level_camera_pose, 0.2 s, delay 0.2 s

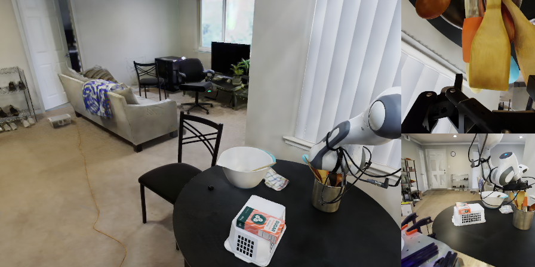R 580 624 1091, 10 70 71, -97 22 -7, 78. Camera 904, 0 41 91, 100 1 0
R645656523510570571403522493078

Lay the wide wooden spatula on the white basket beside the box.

R644656523510570571403522493078
